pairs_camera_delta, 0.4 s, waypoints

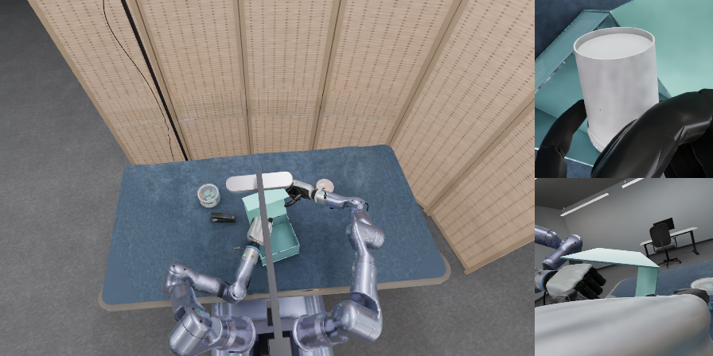R 60 80 1281, -94 24 -25, -34 -58 74, 103, tips -17 67 142, -21 155 144, -31 82 98, -43 82 79, -60 84 69. L -11 216 1288, 26 11 96, 28 -96 4, 62, tips 1 78 136, 12 128 156, 20 80 98, 33 81 79, 48 86 68. Camera 1342, -2 -54 -84

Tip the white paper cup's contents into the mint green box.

R: position x=+0 y=+0 z=+0 rotation rx=+0.1 ry=+0.1 rz=+0.1 | L: position x=+6 y=+0 z=+2 rotation rx=+6.5 ry=-10.9 rz=+15.0 grip=-3 thumb thumb_x=+0 thumb_y=+0 thumb_z=+0 index index_x=+0 index_y=+0 index_z=+0
